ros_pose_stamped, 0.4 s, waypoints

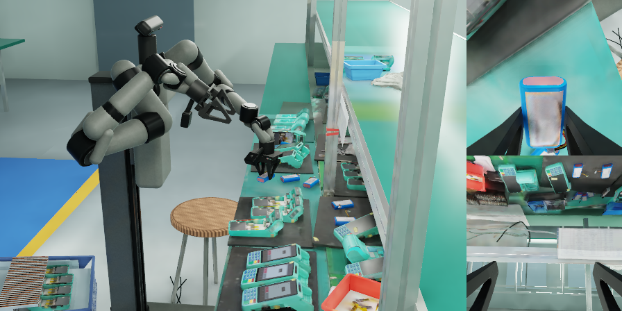R 280 -261 400, 80 -3 -60, 3 100 -1, 89. L 371 110 72, 0 0 -100, -85 52 0, 36. Camera 448 -1751 828, -10 93 -34, 99 10 0
right_pose: {position: {x: 0.2799, y: -0.2605, z: 0.4005}, orientation: {x: 0.010, y: 0.895, z: -0.011, w: 0.447}}
right_gripper: {position: 0.0891}
left_pose: {position: {x: 0.3713, y: 0.1096, z: 0.0721}, orientation: {x: 0.488, y: -0.873, z: 0.001, w: 0.001}}
left_gripper: {position: 0.0355}

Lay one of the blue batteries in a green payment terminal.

right_pose: {position: {x: 0.2797, y: -0.2593, z: 0.4025}, orientation: {x: 0.011, y: 0.894, z: -0.012, w: 0.447}}
left_pose: {position: {x: 0.3776, y: 0.0500, z: 0.0821}, orientation: {x: 0.262, y: -0.965, z: -0.004, w: -0.001}}
left_gripper: {position: 0.0240}
